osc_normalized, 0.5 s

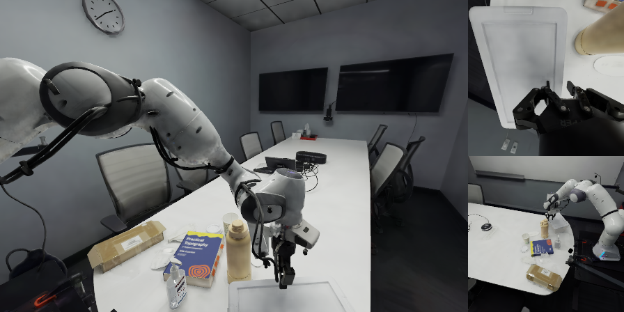R 551 -405 139, -2 1 -100, 82 58 -1, 49. Camera 99 -537 662, 81 52 -28, 54 -84 -2

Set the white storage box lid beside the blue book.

[0.002, 0.002, -0.046, 0.000, 0.000, 0.000, -0.03]
